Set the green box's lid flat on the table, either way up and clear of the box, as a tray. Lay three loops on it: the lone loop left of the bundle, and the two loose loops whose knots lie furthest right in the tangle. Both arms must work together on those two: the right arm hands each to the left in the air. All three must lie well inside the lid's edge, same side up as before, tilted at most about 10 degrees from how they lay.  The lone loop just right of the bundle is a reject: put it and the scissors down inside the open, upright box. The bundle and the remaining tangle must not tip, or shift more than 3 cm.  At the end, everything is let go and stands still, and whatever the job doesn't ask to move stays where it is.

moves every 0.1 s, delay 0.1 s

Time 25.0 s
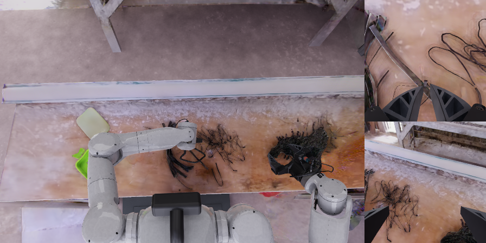C570 R599749309468559574592500540089e595717187 L510811336502598518600500491019e433730306

L500513499e504493504
L499510499e504490505
L498505503
L499502502
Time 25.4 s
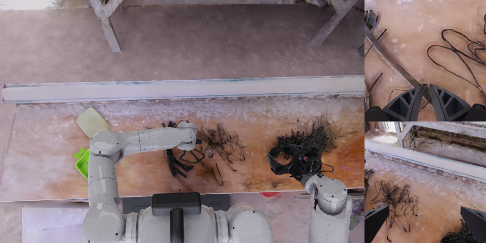C570 R599749309468559574592500540089e595717187 L510815336503599517599499489019e434729307

L499502500
L499502500500500501482
L499502499500500501482e503491504
L499502499500500500493e502489504
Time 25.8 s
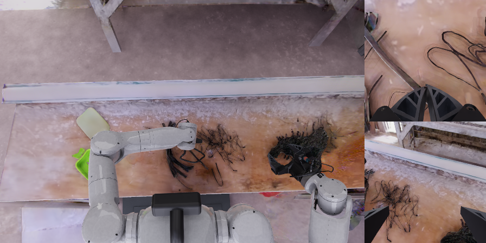C570 R599749309468559574592500540089e595717187 L510815336502599517599499490006e435728307

hold
L499498500
L499496499
L500490499
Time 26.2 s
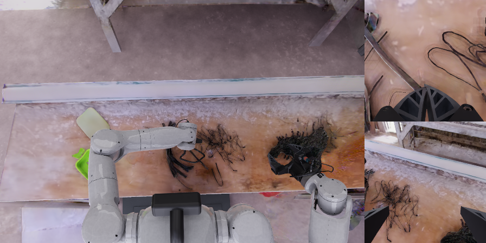C570 R599749309468559574592500540089e595717187 L510815336502598517599500489004e435726308

L500485500
L500481502e500481505
L500481502e500479506
L500484503
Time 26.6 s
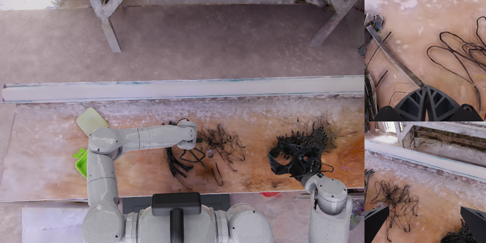C570 R599749309468559574592500540089e595717187 L510809335502599516599499489004e434723308

L499488502
L499493501
L500496501e501491502
hold
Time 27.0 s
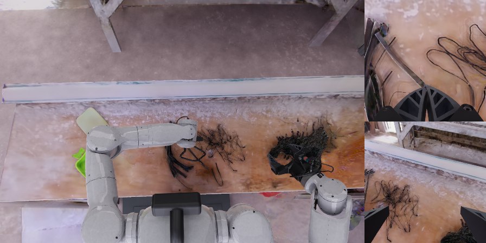C570 R599749309468559574592500540089e595717187 L510806336502599517599499489004e434719309

hold
hold
hold
hold
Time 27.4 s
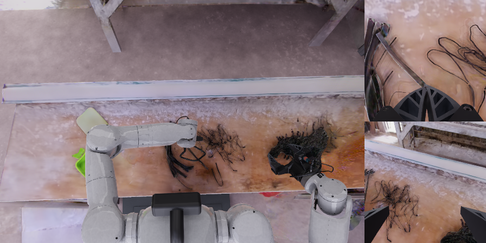C570 R599749309468559574592500540089e595717187 L510805336502599517599500489004e434718309

hold
hold
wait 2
L497491499
L493482498500502500497
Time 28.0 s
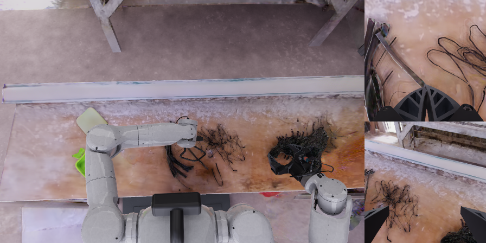C570 R599749309468559574592500540089e595717187 L510805336502599517599499489004e433717309

L471480494501508500497
L451484488501513501497
L435493485500514501497
L432497483500515500497
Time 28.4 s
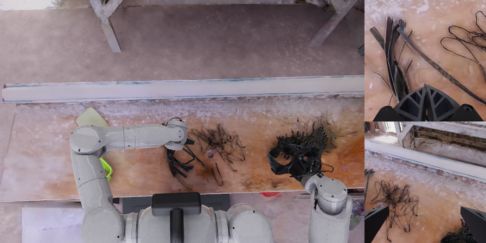C570 R599749309468559574592500540089e595717187 L497799331505599516597500475004e420712305

L429500482500515501497
L430499482501515501497
L431499482501515500497
L430500480500514500497
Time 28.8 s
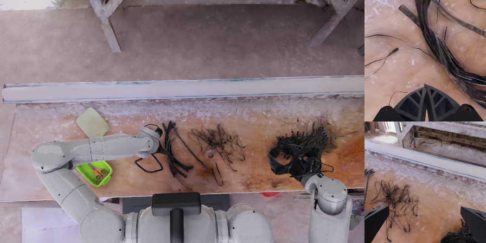C570 R599749309468559574592500540089e595717187 L471798324508598516587500451004e395708289

L430500480500514501497
L430500480500514501497
L430501479499514501497
L427501478499514501497
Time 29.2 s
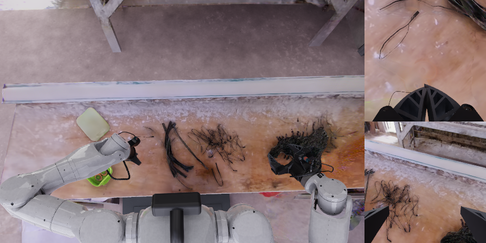C570 R599749309468559574592500540089e595717187 L446799315512598513573500432004e379706262

L423497481501517501497e490511416
L418496481502519500497e497526410
L415510474500519501497e502526419
L409524465497519504497e505520431
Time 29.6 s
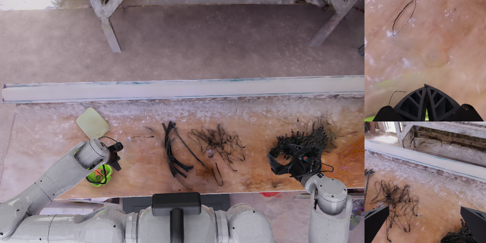C570 R599749309468559574592500540089e595717187 L428797313516598515560502420004e376705243

L425536466495513505497e504511458
L451542471494506505497e502502486
L484530486496500502497
L499516497
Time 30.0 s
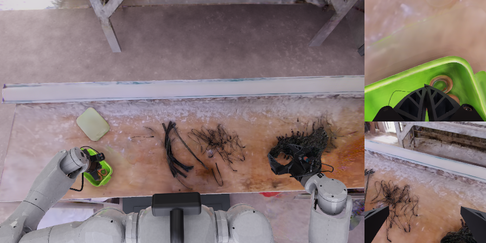C570 R599749309468559574592500540089e595717187 L408809305514598510547502412004e376709230

L498507499500500500514
L498503498500500500508
L498501499
L498501499
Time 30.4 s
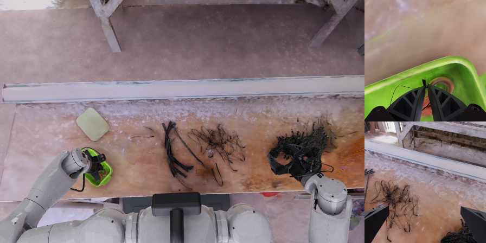C570 R599749309468559574592500540089e595717187 L408811305515598509547501412013e376709232

L498501499
L498501499
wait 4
L500491500
L500481500
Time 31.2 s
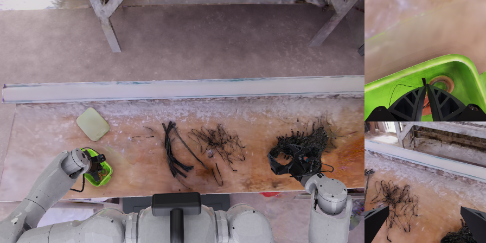C570 R599749309468559574592500540089e595717187 L407811304514599509547501412012e376709232

L512469512501503500500
L522463523501507499500
L536473538501514499500
L542487546501517499500
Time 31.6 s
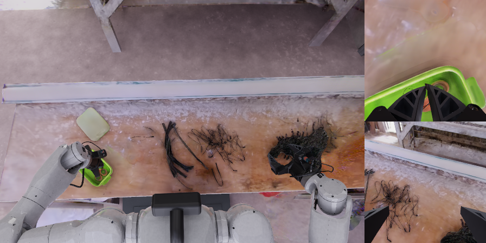C570 R599749309468559574592500540089e595717187 L413800309516598507542500409012e376707236

L545496548501518499500
L545499546500518499500
L544506543499518500505e522498569
L543513542500517500505e527507563
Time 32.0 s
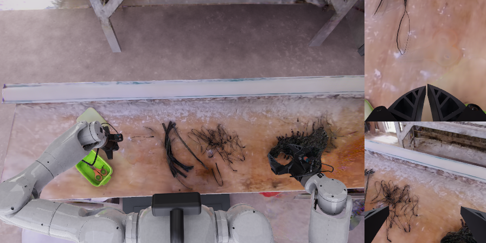C570 R599749309468559574592500540089e595717187 L430798328520598504519501402013e380701263

L534528525499511499500
L522535512498506500500
L510531503498503500500
L505523500
